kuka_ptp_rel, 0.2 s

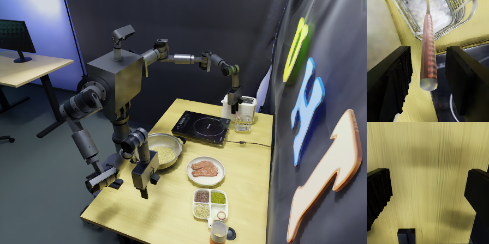R joints 134 -69 -53 -107 12 147 -8, 347 -459 147, 2 -1 -100, -1 -100 1, 72. L joints -6 52 -8 -58 -89 78 -28, 594 337 142, 11 -1 -99, -26 -97 -2, 32. Camera 705 -1009 939, -28 78 -56, 94 34 0

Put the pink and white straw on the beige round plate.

L: PTP_REL {A1 0.06, A2 0.01, A3 -0.01, A4 0.08, A5 -0.02, A6 -0.06, A7 0.08}
L: GRIP(29.3)
